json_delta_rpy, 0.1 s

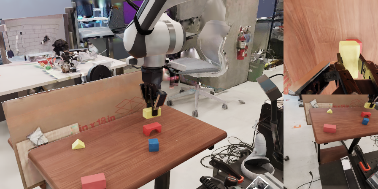R 614 -78 75, -3 1 -100, -99 12 3, 30. Camera -55 485 484, 74 -57 -37, -61 -79 0

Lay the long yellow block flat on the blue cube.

{"arm": {"position": {"x": -10.1, "y": 8.6, "z": 3.1}, "rotation": {"roll": 0.0, "pitch": 0.0, "yaw": -2.9}, "grip": 0.00}}
